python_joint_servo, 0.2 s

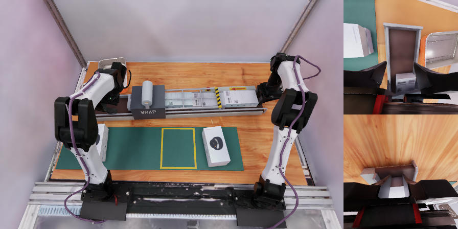R joints -11 142 130 -78 6 76, 464 -382 44, -4 -11 -99, -100 -5 4, 36. L joints -5 108 83 -58 -36 -101, 385 349 93, 13 58 -80, 97 8 21, 86. Camera -111 20 855, 50 4 -86, 5 -100 -2
right.servo_j([-0.195, 2.475, 2.272, -1.368, 0.110, 1.319])
right.gripper.move(0.036)
left.servo_j([-0.079, 1.882, 1.443, -1.019, -0.632, -1.763])
left.gripper.move(0.086)

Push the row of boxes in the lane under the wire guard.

right.servo_j([-0.094, 2.413, 2.182, -1.345, 0.017, 1.427])
